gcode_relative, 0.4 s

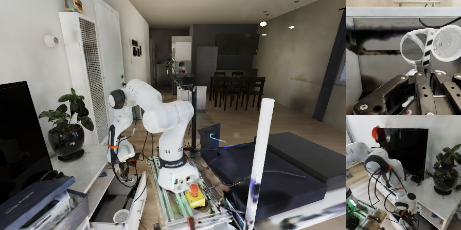R 229 -430 376, -5 6 -100, 32 95 5, 9. Camera 170 668 1247, -25 -91 -33, -96 26 0

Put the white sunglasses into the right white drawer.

G91 G1 X-5.8 Y-13.0 Z-43.2 A-0.4 B0.3 C-0.8 S0.2
